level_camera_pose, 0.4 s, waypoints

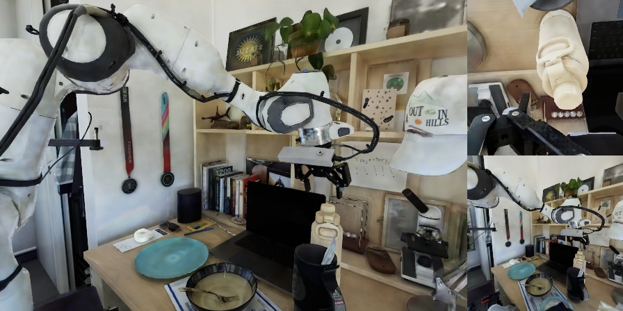R 261 191 634, 25 94 22, -71 2 71, 88. Camera 498, 0 12 99, 100 -1 0
R565548409525594522429502571088

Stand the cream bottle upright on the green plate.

R568548411523594525428499569088
